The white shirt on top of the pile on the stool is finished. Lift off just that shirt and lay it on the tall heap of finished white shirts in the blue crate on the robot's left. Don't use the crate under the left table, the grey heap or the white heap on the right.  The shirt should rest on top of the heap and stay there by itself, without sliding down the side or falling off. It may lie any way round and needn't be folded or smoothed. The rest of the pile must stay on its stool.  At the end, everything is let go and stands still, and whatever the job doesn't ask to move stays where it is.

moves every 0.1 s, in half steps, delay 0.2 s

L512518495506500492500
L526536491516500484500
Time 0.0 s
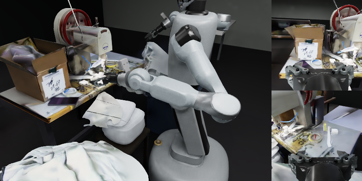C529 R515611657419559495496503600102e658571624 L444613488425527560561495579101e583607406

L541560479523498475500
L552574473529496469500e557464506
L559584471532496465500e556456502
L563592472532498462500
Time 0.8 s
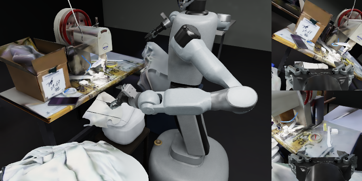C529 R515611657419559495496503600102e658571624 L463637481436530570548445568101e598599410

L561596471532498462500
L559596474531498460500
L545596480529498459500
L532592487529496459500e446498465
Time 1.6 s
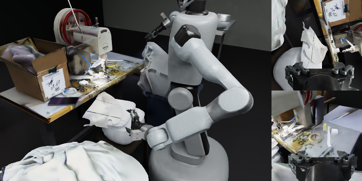C529 R515611657419559495496503600102e658571624 L481671475448526582503405532101e590596403

L496538505509500484500e438490468
L502532501506502487500
L502518501504500493500
L501506498e488496493
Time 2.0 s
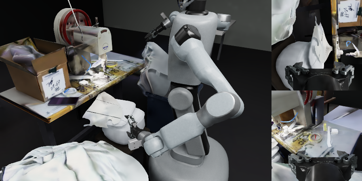C529 R515611657419559495496503600102e658571624 L481681476452526584489403523101e580598400

Le489492491
hold
hold
hold
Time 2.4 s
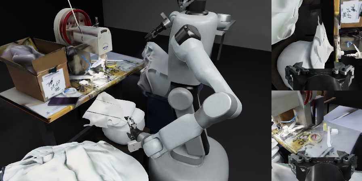C529 R515611657419559495496503600102e658571624 L481682476452526584487403522101e578598399

hold
L488510524500500500490
L476520548500500500490
L471520556502500501483e456526502
L477520549501500498488e451514496
L486520535498502499493
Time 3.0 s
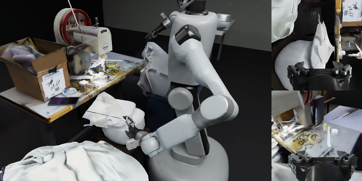C529 R515611657419559495496503600102e658571624 L478684482452526584487403522092e576601400

L487504528
L488496521
L488488521e473490488
L491492514e469486484
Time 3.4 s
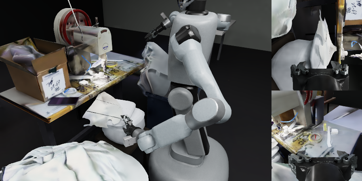C529 R515611657419559495496503600102e658571624 L475687489453526584487404523082e570604400

L495496512
L494494513
L491492514
L491490514e482494493
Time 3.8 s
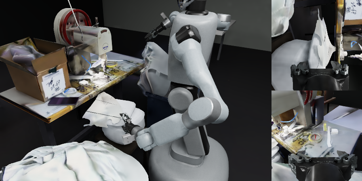C529 R515611657419559495496503600102e658571624 L473686491452526584487404523082e566603398

L491492514e480492493
L495494512
L496496507500500500460
L497498503500500500460
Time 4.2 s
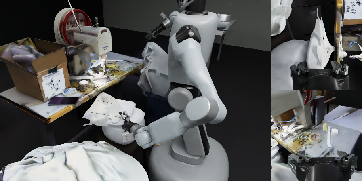C529 R515611657419559495496503600102e658571624 L472684494452526584487403522082e564602398

L497494503502500501460
L497496500502500501460
L497498500500500500460
L499500502500500500470
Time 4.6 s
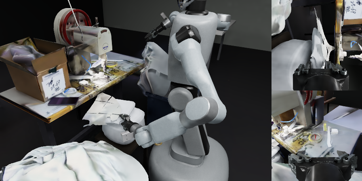C529 R515611657419559495496503600102e658571624 L472684494452526584486404523042e564602398

L500500500500500500480
L500500500500500500482
L500500500500500500482
L500500500500500500482
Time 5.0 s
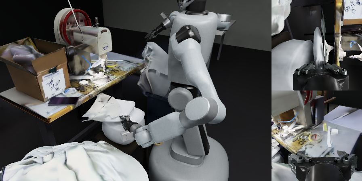C529 R515611657419559495496503600102e658571624 L472684495452526584487403522019e563602398

hold
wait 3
L510468482505496504490
L520434464510492506490
L520420454510490506490
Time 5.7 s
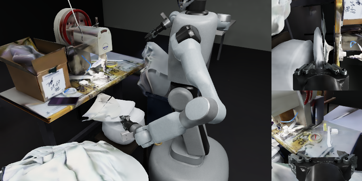C529 R515611657419559495496503600102e658571624 L472683494452525584487403521018e564600397

L516416456509490508490
L516416453509488508490
L514418449510486506490
L509418445508484506490
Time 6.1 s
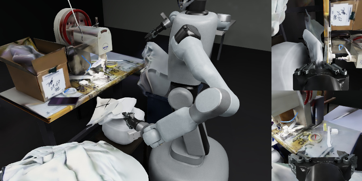C529 R515611657419559495496503600102e658571624 L476668484445518581490402514018e571589393

L506422443508482506490
L505422441508482506490e565450510
L504426436506482505490
L501452462502488504490
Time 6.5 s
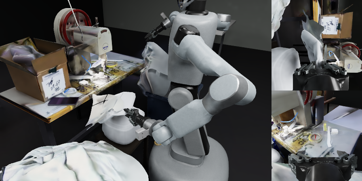C529 R515611657419559495496503600102e658571624 L479655474436512576491401509018e579577392

L498480490
L497492503
L500496500
L500496500
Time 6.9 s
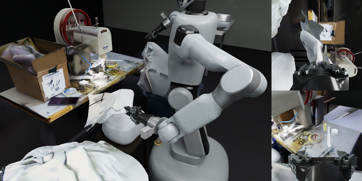C529 R515611657419559495496503600102e658571624 L480646466430510571493400507018e587571393

L500496500
hold
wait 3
L492496478502496501490
L486492457502490501490
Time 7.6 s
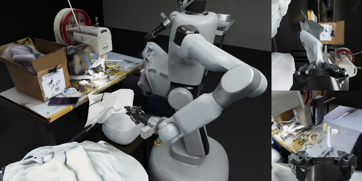C529 R515611657419559495496503600102e658571624 L480646466430509571493400506018e588570394

L478490424501482498490
L475486408500480497490
L471486397498478499490
L469486393500476500490
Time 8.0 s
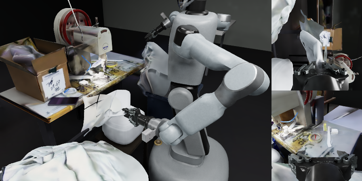C529 R515611657419559495496503600102e658571624 L476643456424508565493400505018e590569394

L469490391500476500490
L471494389500476500490
L471498389498476499490
L471502389498476499490
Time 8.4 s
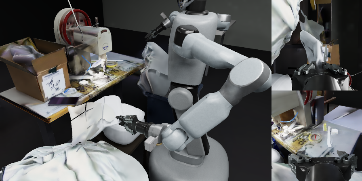C529 R515611657419559495496503600102e658571624 L470640434415508551492400503018e593567396

L471502389498476499490
L469504388500476500490
L469502388500476500490
L469504388498476499490
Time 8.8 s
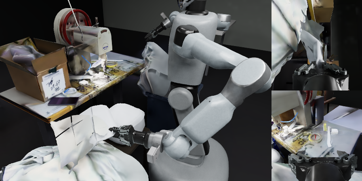C529 R515611657419559495496503600102e658571624 L464640412407509536491400502018e594568396

L471508397498478499490
L474514407498480499490
L481530424498484496490
L486542439498488496490
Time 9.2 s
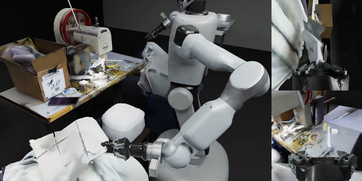C529 R515611657419559495496503600102e658571624 L458641391402509520491400500018e593571396

L497560461500494494490e485544503
L502570473499496492490e486546504
L508570481499498492490
L509566484498500493490
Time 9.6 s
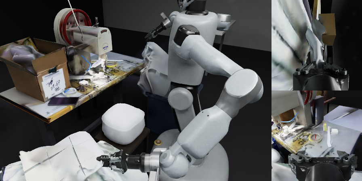C529 R515611657419559495496503600102e658571624 L456650381402512513488401500018e589578396

L506556487498500493490
L505548488500500494490
L504536493
L502530494498500496490
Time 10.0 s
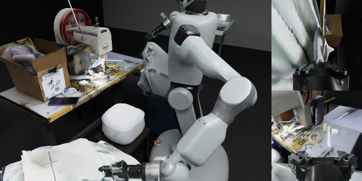C529 R515611657419559495496503600102e658571624 L457661378402515513485401501018e587584396

L501518496
L503510497
L503508497
L501508498
